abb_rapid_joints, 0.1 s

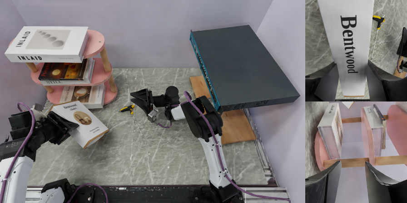R joints 25 136 74 73 -74 -76, 418 54 138, -15 99 5, 7 -4 100, 39. L joints 16 47 44 -44 21 -39, 237 289 180, 72 -17 -68, 45 -63 63, 41. Camera -89 -44 844, 57 1 -82, 0 -100 -1
T_ROB_R: MoveAbsJ [24.7,135.9,73.5,72.6,-73.9,-76.3], vmax, fine, tool0;
T_ROB_R: g_MoveTo 39.1;
T_ROB_L: MoveAbsJ [16.4,47.3,44.1,-43.6,20.9,-38.7], vmax, fine, tool0;
T_ROB_L: g_MoveTo 41.4;

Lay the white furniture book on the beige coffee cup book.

T_ROB_R: g_MoveTo 39.9;
T_ROB_L: MoveAbsJ [23.6,42.8,36.5,-30.3,25.0,-47.8], vmax, fine, tool0;
T_ROB_L: g_MoveTo 30.7;
